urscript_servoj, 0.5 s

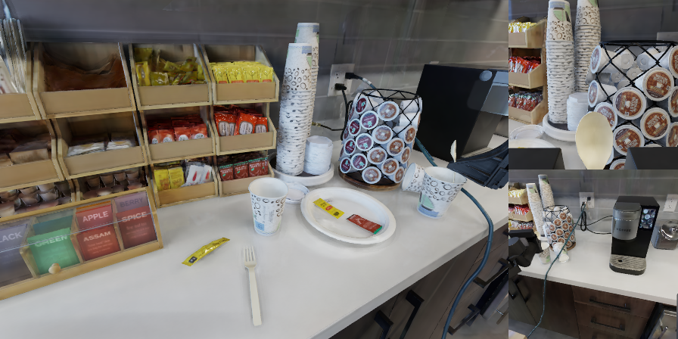R joints -34 116 43 86 -53 9, 443 -127 141, 93 34 14, 35 -94 2, 11. Camera 180 538 400, 79 -40 -46, -44 -90 2
servoj([-0.5881, 2.0208, 0.7454, 1.5054, -0.9312, 0.1627])
rq_move(216)

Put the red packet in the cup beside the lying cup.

servoj([-0.5893, 2.0411, 0.7455, 1.4965, -0.9241, 0.1583])
rq_move(96)
